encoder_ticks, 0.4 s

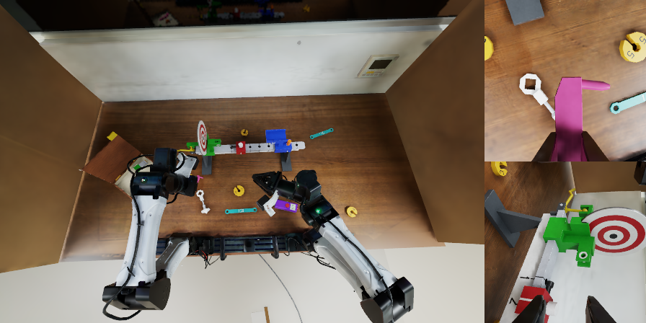R joints 26 49 28 2 -35 -95, 223 -28 239, 43 86 -26, 19 19 96, 23. L joints -3 67 67 -76 13 11, 216 201 211, 21 -24 -95, -26 -95 18, 14. Camera 40 22 909, 35 0 -94, -3 -100 -1
2349,2602,2365,2071,1645,971,23,2019,2806,2806,1181,2199,2171,14

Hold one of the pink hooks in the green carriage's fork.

2362,2618,2377,2084,1656,966,23,1841,2919,2914,1202,2317,2350,0
